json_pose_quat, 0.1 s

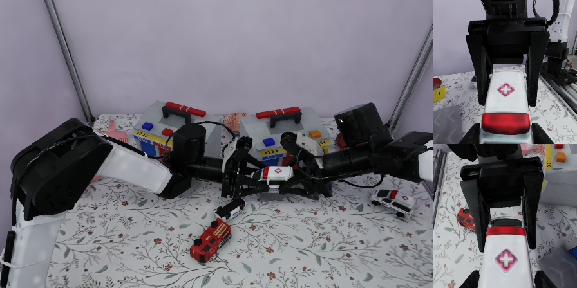R 274 -101 185, 20 80 -57, 97 -23 2, 47. L 285 -54 174, -17 -98 -7, -98 18 -8, 45. Camera -173 39 657, 77 2 -64, 2 -100 -1
{"right": {"position": [0.274, -0.101, 0.185], "rotation": [0.280, -0.691, -0.554, -0.372], "gripper": 0.047}, "left": {"position": [0.285, -0.054, 0.174], "rotation": [0.504, 0.447, -0.580, 0.458], "gripper": 0.045}}

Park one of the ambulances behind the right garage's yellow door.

{"right": {"gripper": 0.002}, "left": {"position": [0.286, -0.054, 0.172], "rotation": [0.503, 0.449, -0.579, 0.458], "gripper": 0.000}}
